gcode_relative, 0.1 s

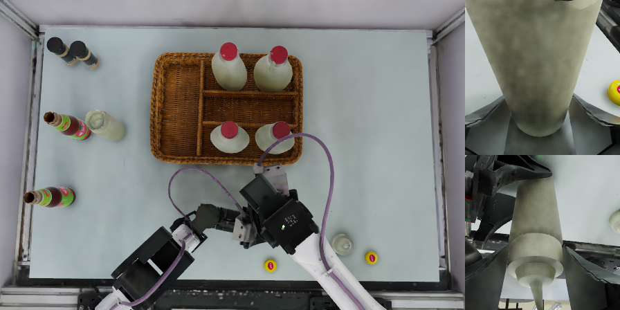R 222 -100 144, 1 -1 -100, 20 -98 1, 56. L 213 -101 25, -19 -98 -4, -98 19 0, 58. Camera 302 1 1008, 11 0 -99, 1 -100 0

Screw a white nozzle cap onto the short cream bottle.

T1 G91 G1 X0.7 Y-1.2 Z0.3 A-0.2 B0.0 C-7.8 S54.3
T2 G91 G1 X0.0 Y0.0 Z0.0 A0.0 B0.0 C0.0 S40.1
